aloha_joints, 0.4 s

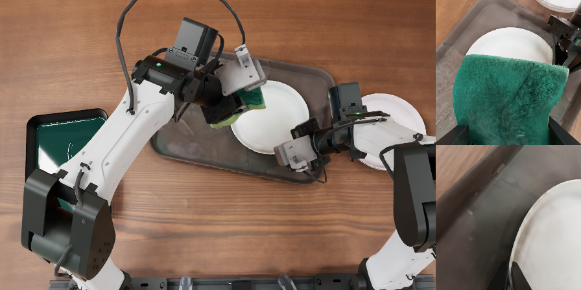R joints 5 106 50 -24 -42 -110, 300 -109 24, 6 68 -73, 86 33 38, 4. L joints -26 104 84 -44 25 39, 363 -5 175, 18 -57 -80, -94 -33 2, 45. Camera 27 29 915, 31 1 -95, -2 -100 -2
[-0.450, 1.808, 1.473, -0.765, 0.440, 0.678, 0.47, 0.089, 1.856, 0.869, -0.422, -0.730, -1.926, 0.04]

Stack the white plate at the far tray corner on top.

[-0.391, 1.762, 1.417, -0.784, 0.464, 0.738, 0.30, 0.098, 1.820, 0.934, -0.526, -0.726, -1.918, 0.00]
